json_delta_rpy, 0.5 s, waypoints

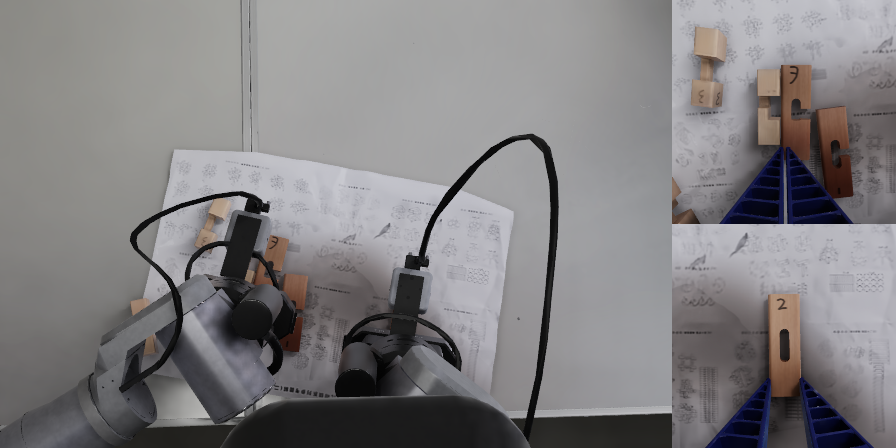R 228 -87 15, 37 -7 -93, -18 -98 0, 28. L 284 87 24, 31 -7 -95, -25 -97 -1, 5. Camera 143 -8 1129, 20 -1 -98, -3 -100 0

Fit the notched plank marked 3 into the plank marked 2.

{"right": {"position": {"x": 0.0, "y": 0.2, "z": 0.1}, "grip": 0.00}, "left": {"position": {"x": -7.4, "y": -7.0, "z": 3.3}, "rotation": {"roll": -0.6, "pitch": 1.0, "yaw": -1.5}, "grip": 0.36}}
